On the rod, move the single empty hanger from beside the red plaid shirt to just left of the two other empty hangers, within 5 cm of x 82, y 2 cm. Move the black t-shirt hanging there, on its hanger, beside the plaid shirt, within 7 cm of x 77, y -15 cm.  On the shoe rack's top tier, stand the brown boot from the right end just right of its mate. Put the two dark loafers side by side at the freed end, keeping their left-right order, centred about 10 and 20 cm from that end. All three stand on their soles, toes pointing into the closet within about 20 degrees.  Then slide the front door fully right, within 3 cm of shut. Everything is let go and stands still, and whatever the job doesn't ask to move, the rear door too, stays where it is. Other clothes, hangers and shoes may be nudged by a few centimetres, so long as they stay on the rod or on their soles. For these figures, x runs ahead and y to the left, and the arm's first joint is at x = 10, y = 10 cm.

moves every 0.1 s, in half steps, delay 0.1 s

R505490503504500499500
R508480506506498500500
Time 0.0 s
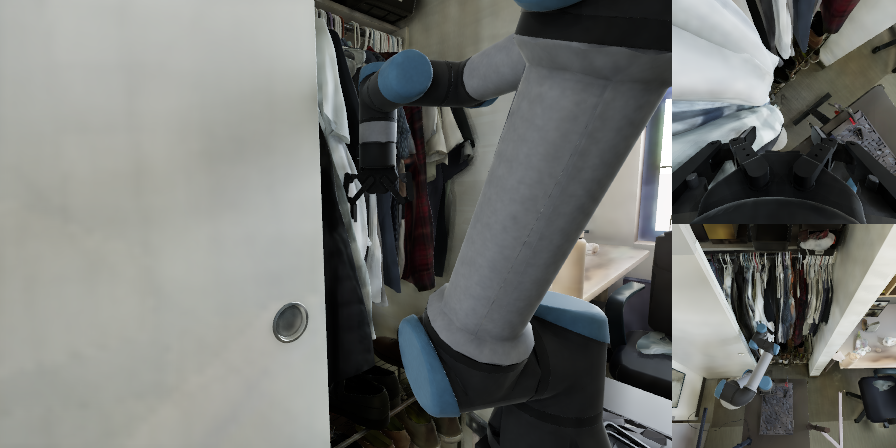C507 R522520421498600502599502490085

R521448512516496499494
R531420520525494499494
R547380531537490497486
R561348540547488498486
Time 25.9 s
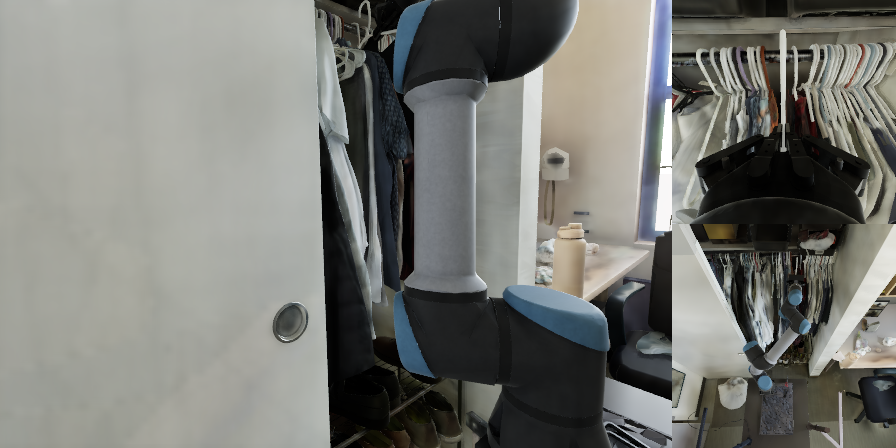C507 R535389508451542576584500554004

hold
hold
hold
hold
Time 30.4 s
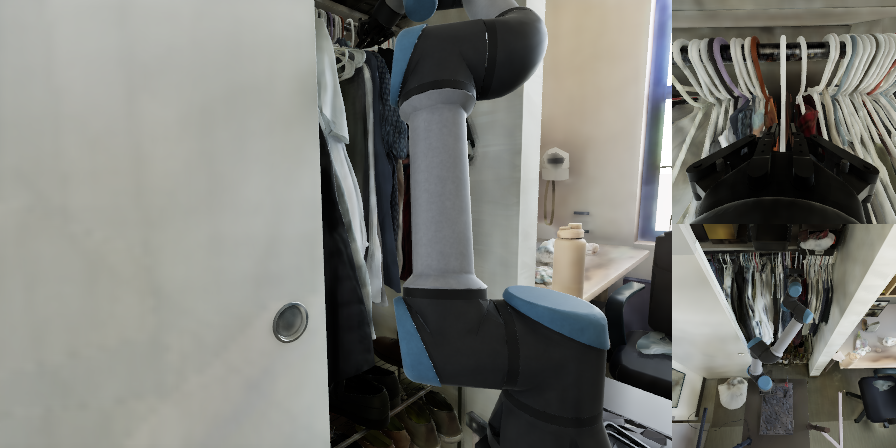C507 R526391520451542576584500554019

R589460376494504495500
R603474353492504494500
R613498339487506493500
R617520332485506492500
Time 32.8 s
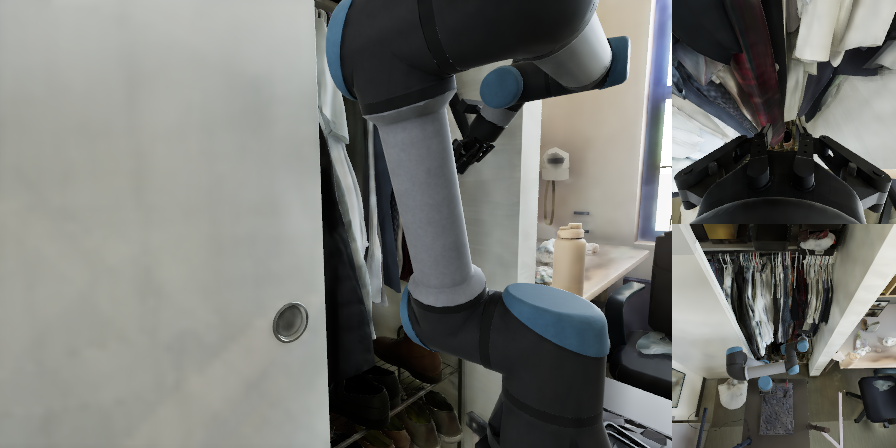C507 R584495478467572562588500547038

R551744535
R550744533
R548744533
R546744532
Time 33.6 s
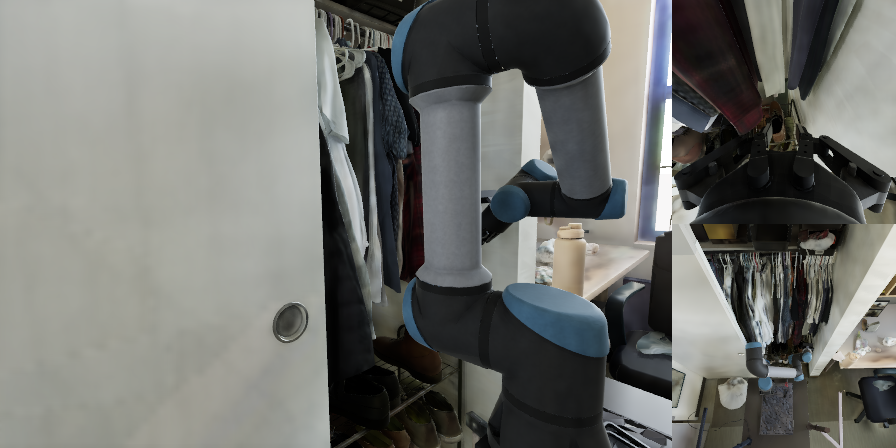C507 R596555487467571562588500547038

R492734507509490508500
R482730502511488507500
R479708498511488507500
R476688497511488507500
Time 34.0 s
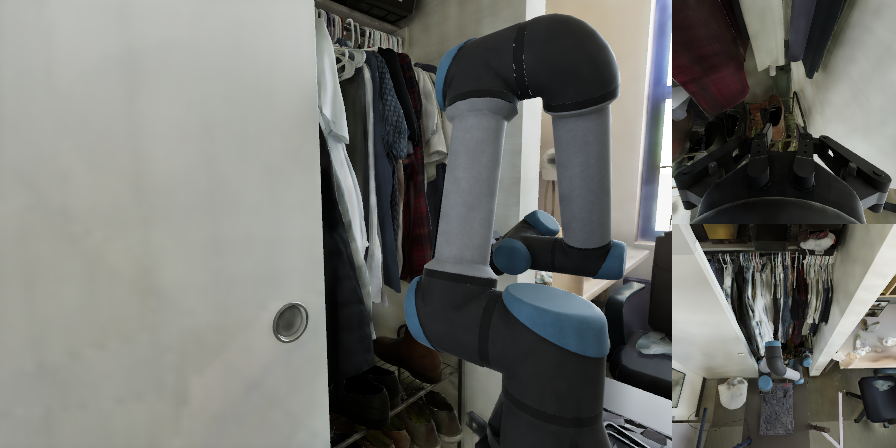C507 R595583489463568563586500550038

R480646496508492506500
R484612495506494505500
R488574495503496503500
R492546494
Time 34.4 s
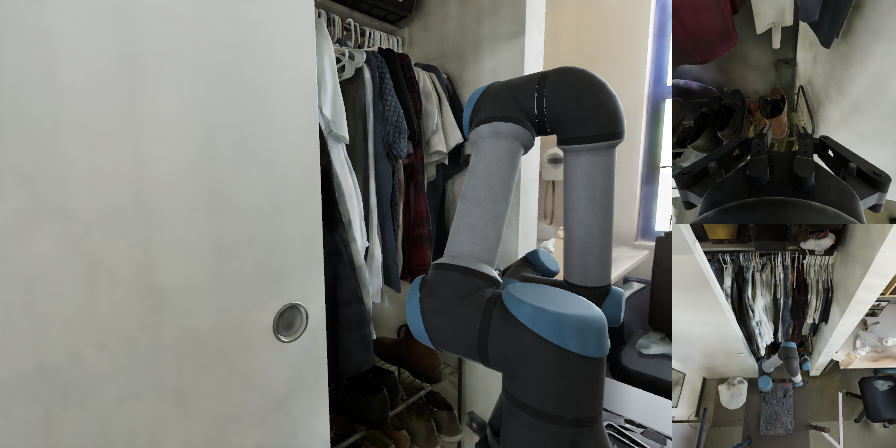C507 R593599489459565564584500554038

R496526495
R499514496
R501508497
R501504497
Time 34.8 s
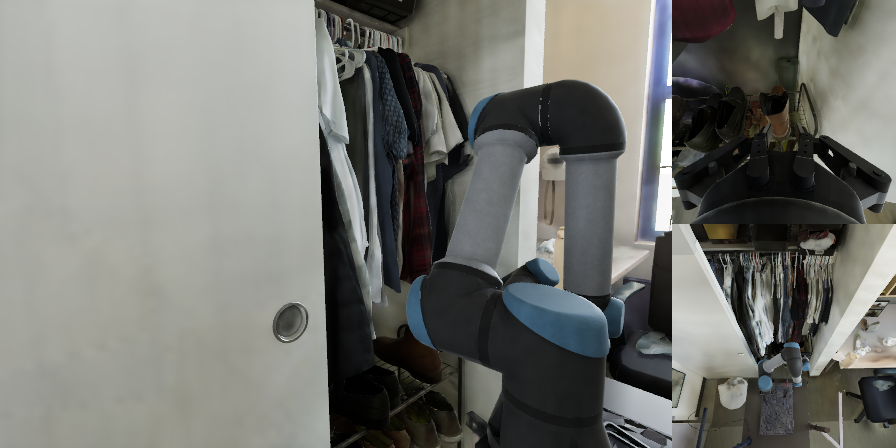C507 R592602488458564564584500554038

hold
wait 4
R494504508
R490506516
R476516539
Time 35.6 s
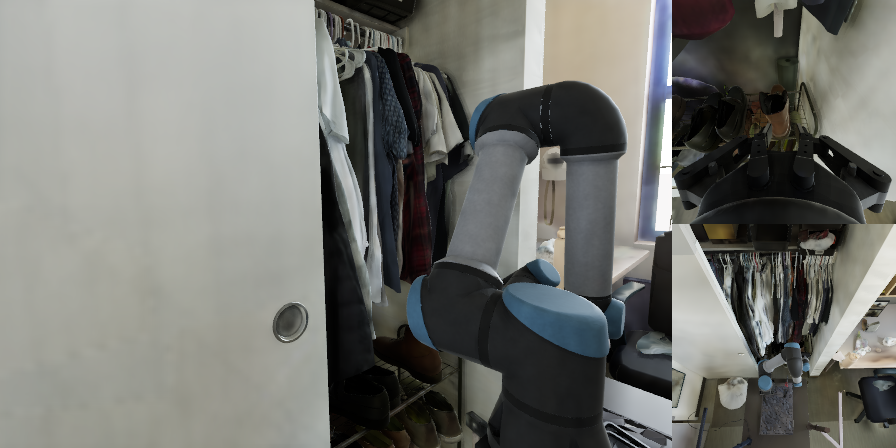C507 R592603488458564564584501554038

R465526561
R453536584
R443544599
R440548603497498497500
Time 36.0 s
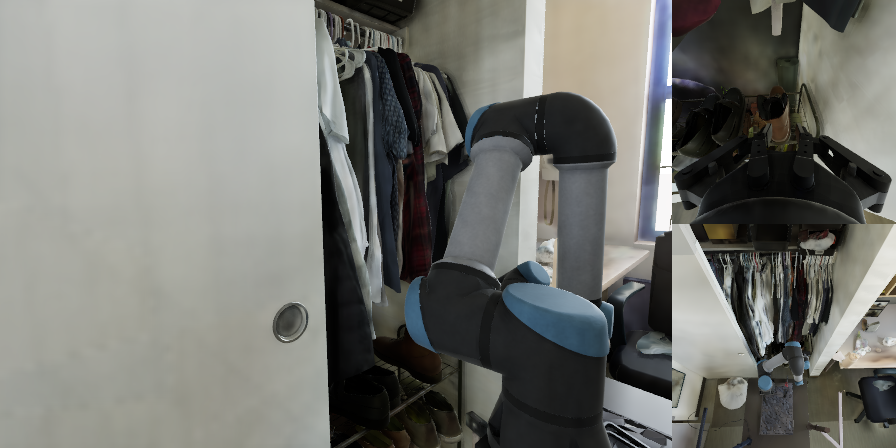C507 R588606496458564564584501554038

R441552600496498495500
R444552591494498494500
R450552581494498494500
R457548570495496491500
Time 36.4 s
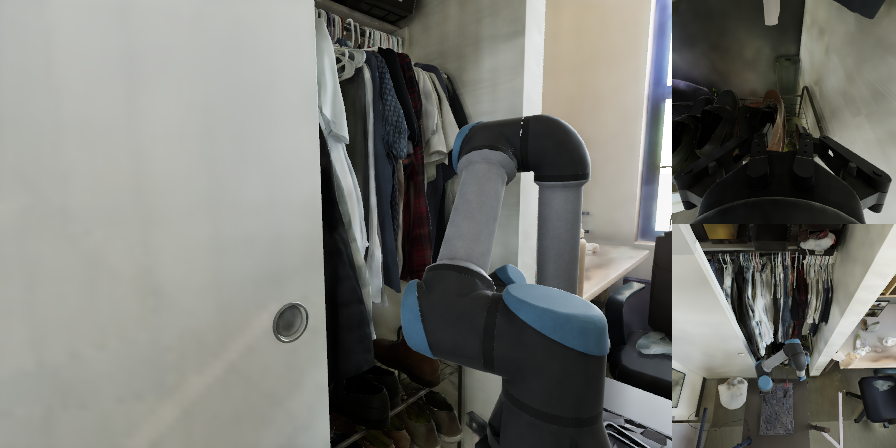C507 R581612507459566563584500555038

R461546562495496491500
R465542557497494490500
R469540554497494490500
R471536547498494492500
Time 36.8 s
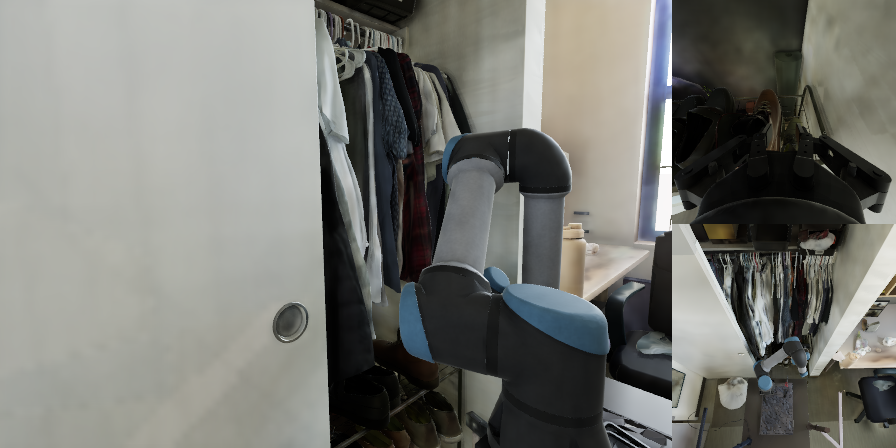C507 R577617514460568561583498556038

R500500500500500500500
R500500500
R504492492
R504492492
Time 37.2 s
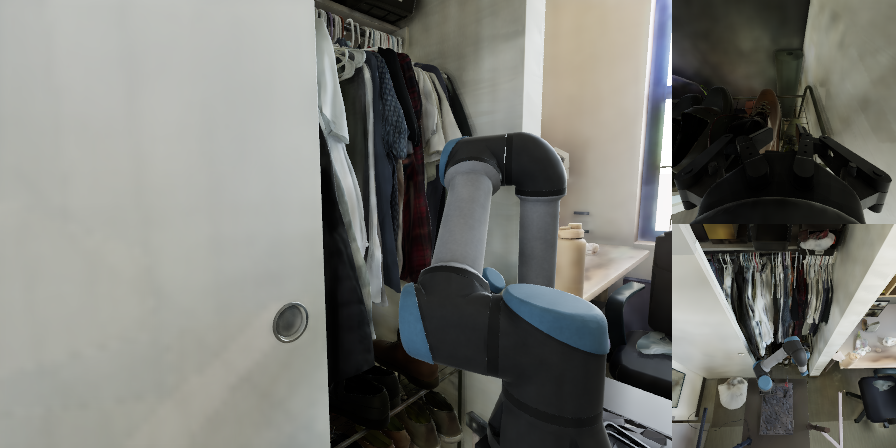C507 R577618515460569561583498556038

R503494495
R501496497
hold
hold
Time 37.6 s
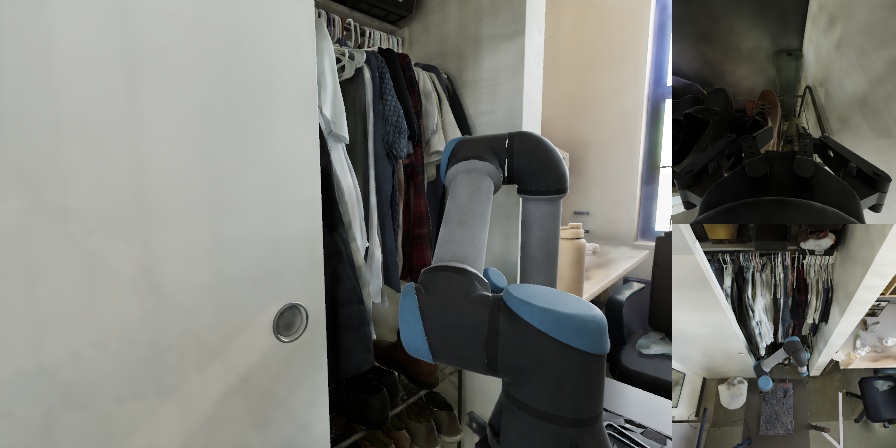C507 R577617514460568561583498556038

hold
R504490492
R508484487
R518466469
R526452454
R528446428501500502500
R528444409504502505500
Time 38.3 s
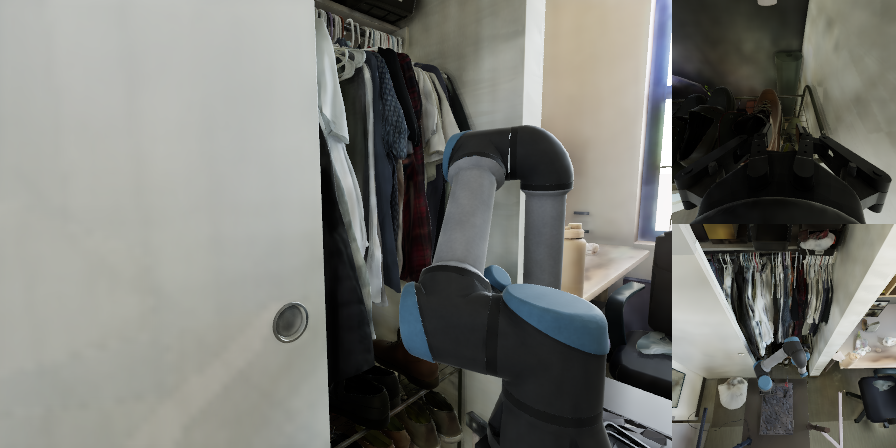C507 R579615511460569561583499556038

R526450396506502506500
R522456388507504508500
R516466403507502508500
R511472421506502506500
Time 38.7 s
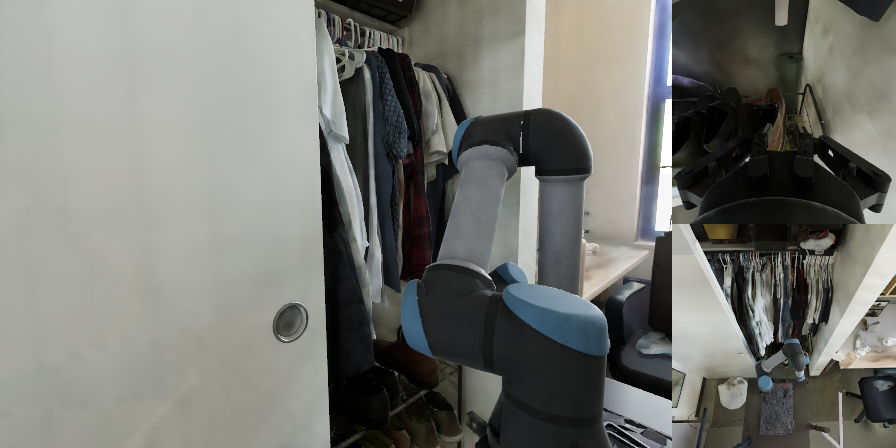C507 R582609499459567562583500555038

R507480448505502503500
R505486469
R503490484
R502492493
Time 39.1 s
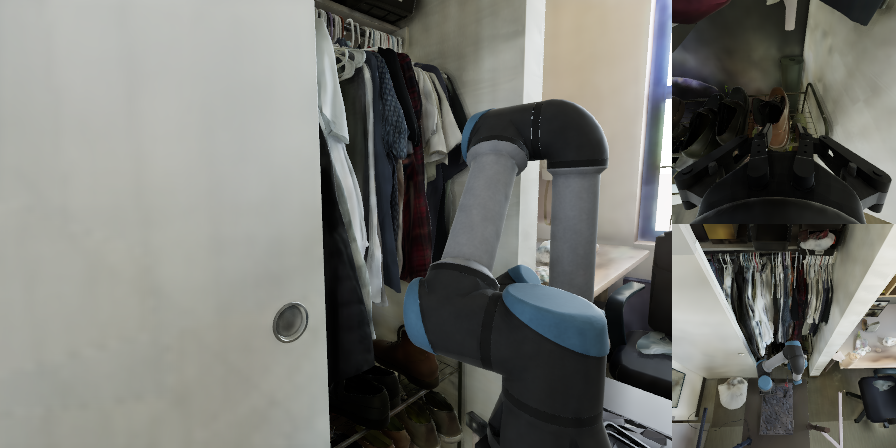C507 R583607491458565564584501554038

R501494497
R500494500
R501494502
R501496502
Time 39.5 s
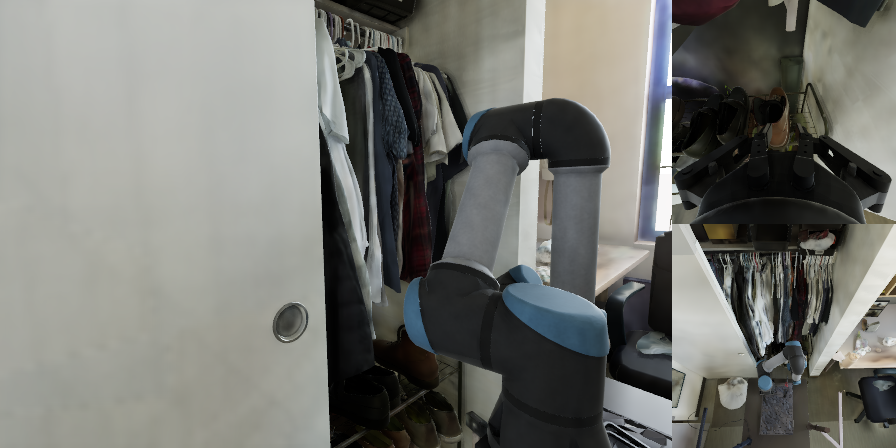C507 R583606491458564564584500554038

hold
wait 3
R494506508
R490508516
R477520534
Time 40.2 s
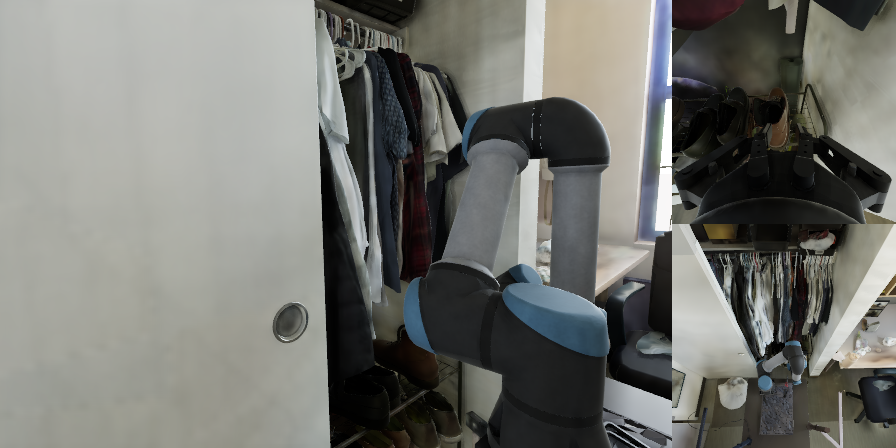C507 R583606491458564564584500554038

R464530551498498501500
R454542562496498499500
R449552570493498498500
R451554570492496496500
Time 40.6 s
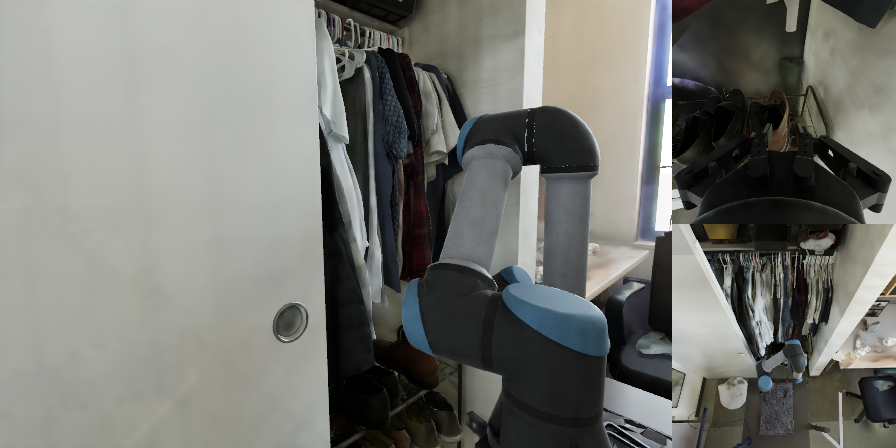C507 R579609497458565564584500555038

R454556567492496494500
R460552561494496494500
R463550556493496492500
R467548550495496491500
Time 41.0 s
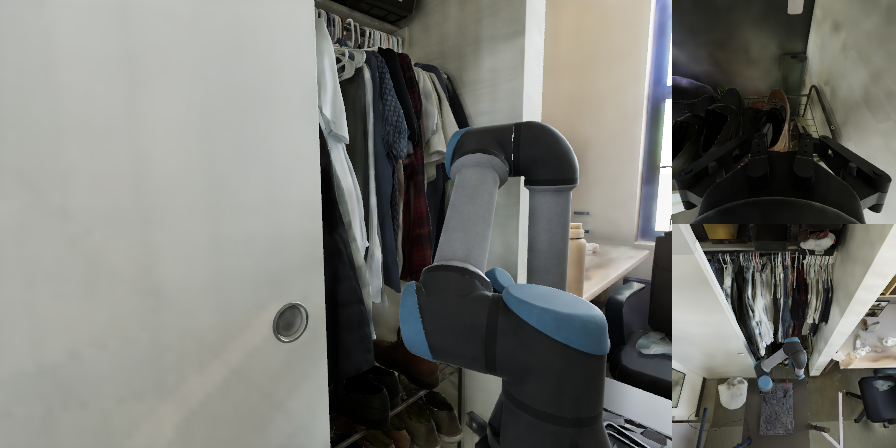C507 R575614505459567562583500556038

R469546547495494491500
R473542542496494493500
R476538537496494493500
R482528524496496495485
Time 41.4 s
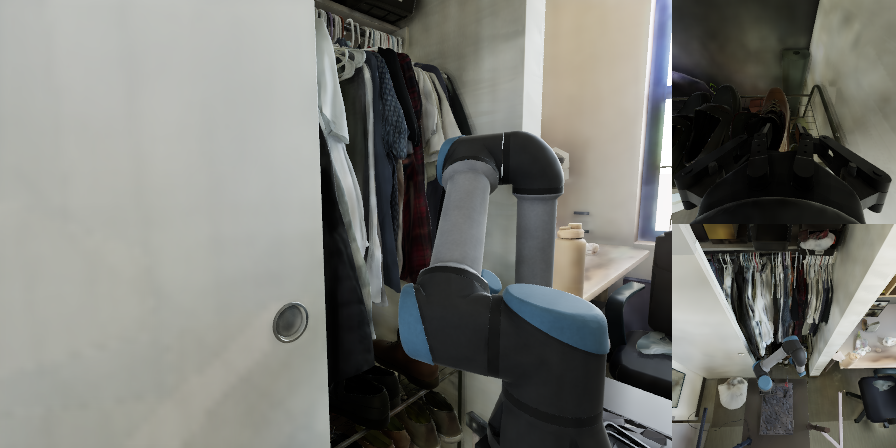C507 R571619511460569560582498558038

R488522514497498497485
R492516507497500499462
R495512504498500501462
R496510501500500500473
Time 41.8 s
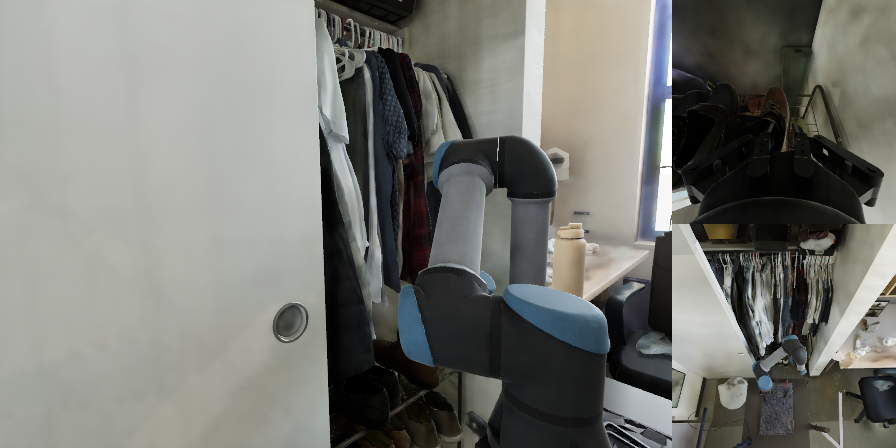C507 R570621513460570559581497559025

R498510501500500500477
R504500492500500500490
R508492485500500500491
R512484477498500501491
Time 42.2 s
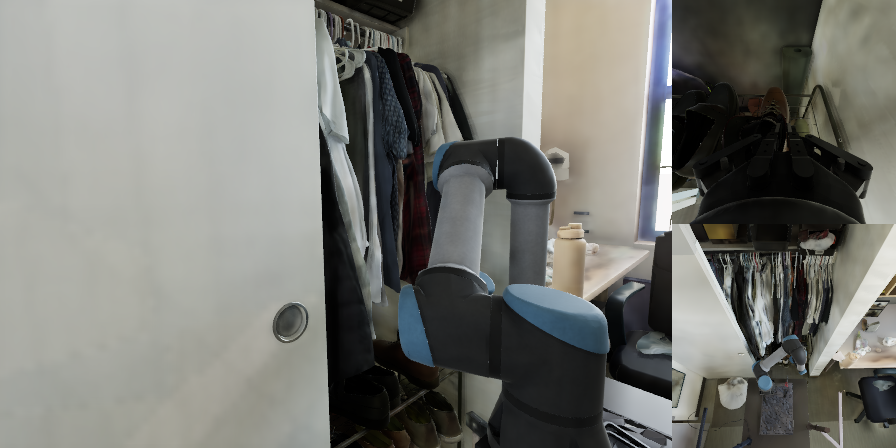C507 R569621513460570559581496559009

R516478472498500501491
R514480477
R512482484
R508486491
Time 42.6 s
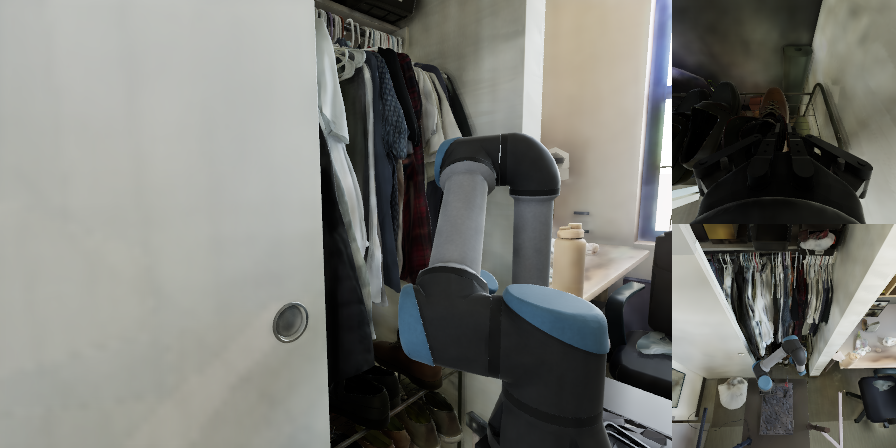C507 R571620510460571558581497559009

R505488496
R504490499
R502490499
R502492499
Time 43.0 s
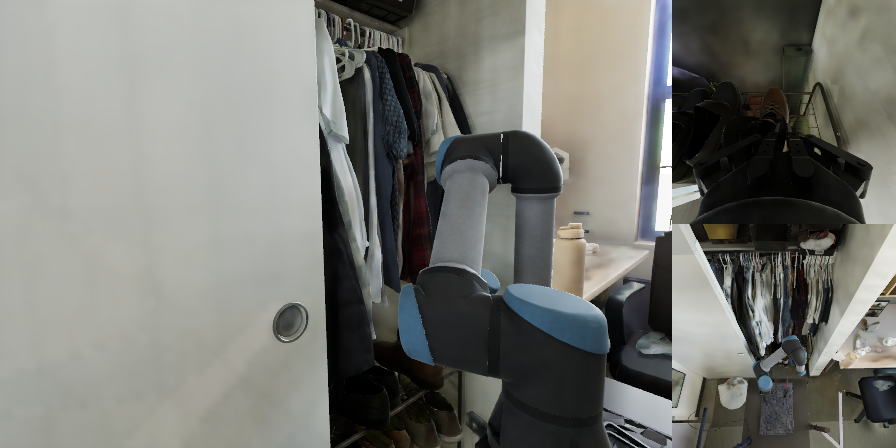C507 R571619510460571558581497559009

R502494499
hold
hold
hold
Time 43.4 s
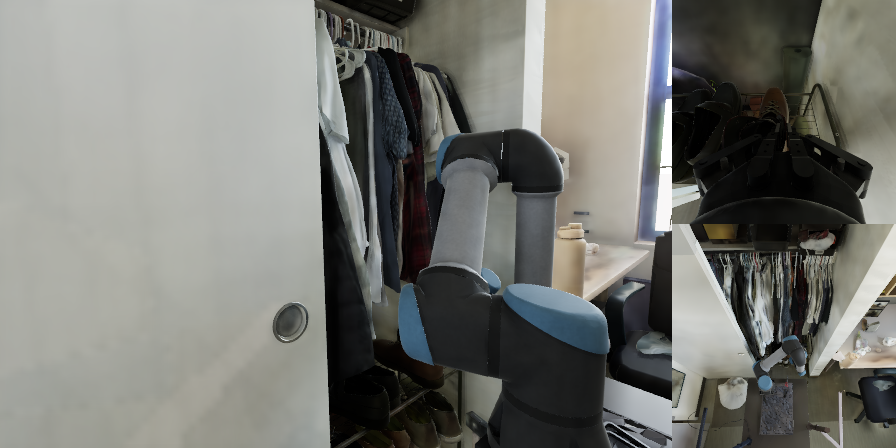C507 R572618510460571559581497559009

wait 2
R505494494
R508486487
R523464466
R536442449
R547420429500498500492
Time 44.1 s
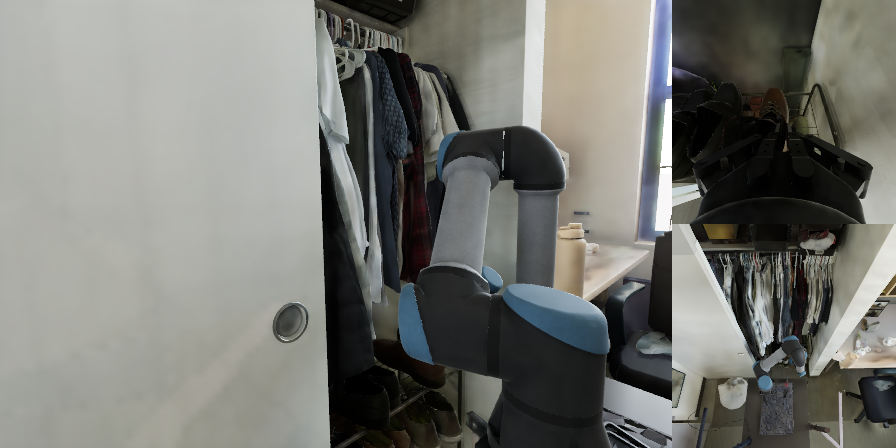C507 R573616507460571558581497559008

R551402415
R549386401500496500492
R542374393500494500492
R519380393
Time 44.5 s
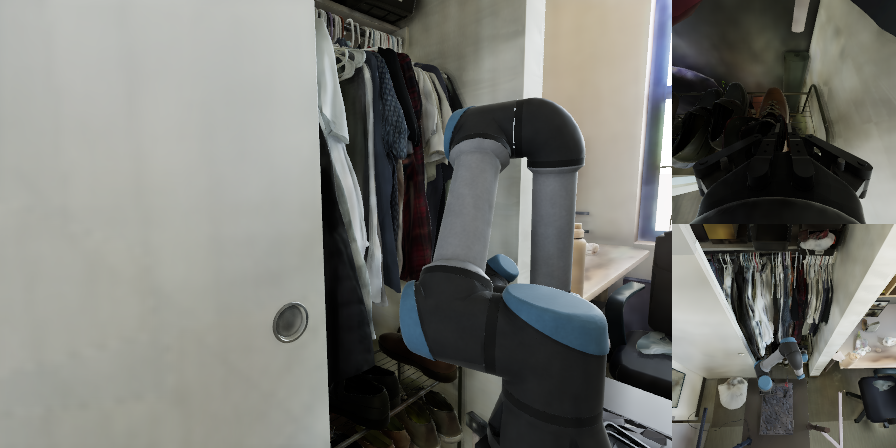C507 R579603497460571558580497560009

R498390394500494500492
R462414399501494502492
R432436404501492502492
R390458402501490502492
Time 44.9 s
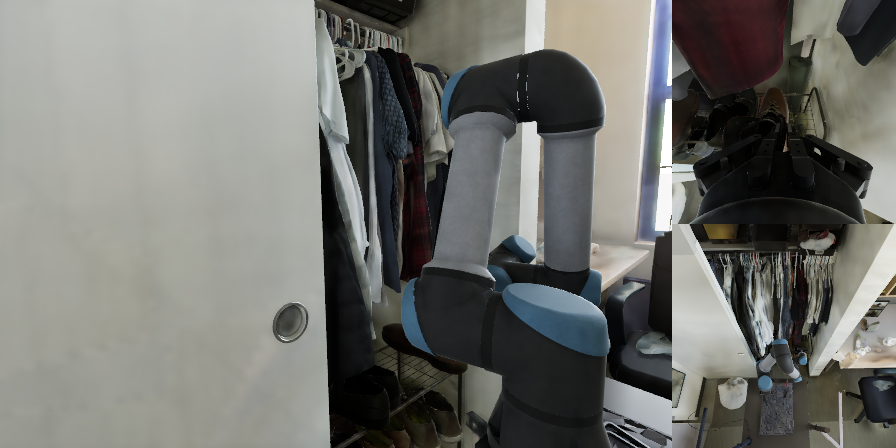C507 R578591485458571557579497562009

R358474400498490501492
R331484395498488501492
R314490392500486500492
R304492389500486500492
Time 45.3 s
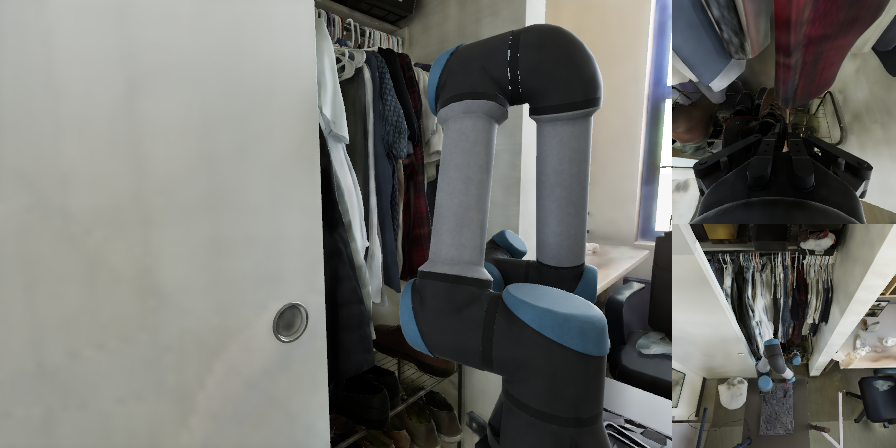C507 R564588474456571555576497565009

R299494386500486500492
R299496386500484500492
R298498389500482500492
R315502398500480500492
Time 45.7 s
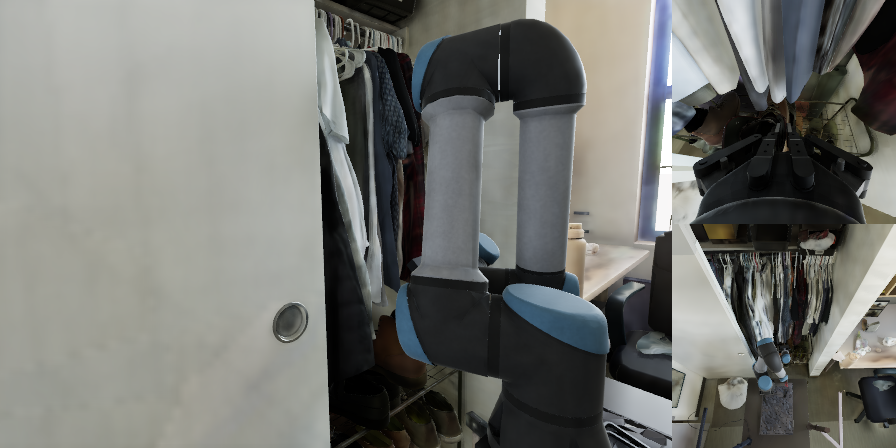C507 R537587460452570552572497570009

R331506408500480500492
R362524426500484500492
R387542439500486500492
R414580458500492500492
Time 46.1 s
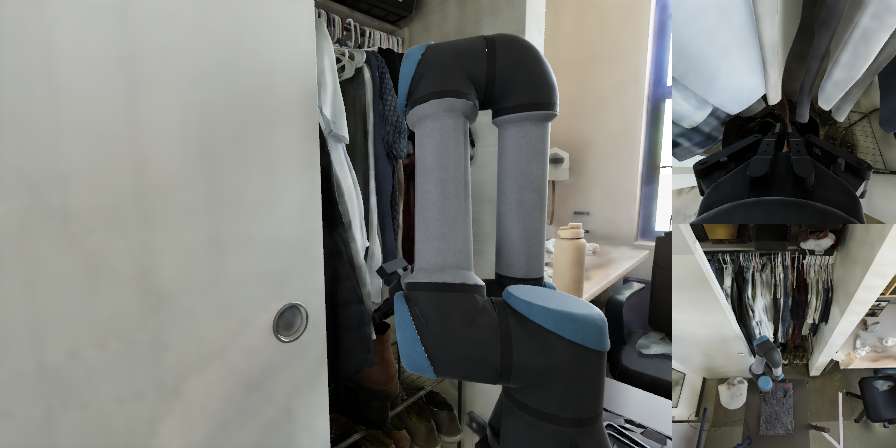C507 R518588450448570548566497575009

R434612470
R441634493
R443646513
R437632532
